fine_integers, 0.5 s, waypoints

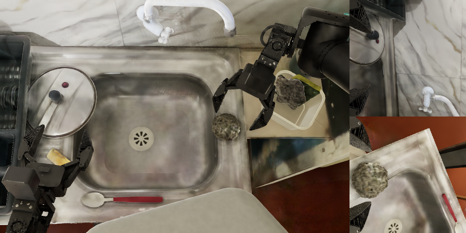R 396 -177 186, -50 29 -82, 50 87 -1, 92. L 369 232 269, 94 -13 -30, -14 -99 0, 92. Camera 150 15 992, 31 -5 -95, -2 -100 4
39574,-17674,18584,-6614,-24504,-2030,9240,36874,23178,26897,24689,-1709,18060,9240

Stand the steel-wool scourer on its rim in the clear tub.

39605,-16902,14793,-6646,-24498,-2082,9240,36874,23178,26897,24689,-1709,18060,9240
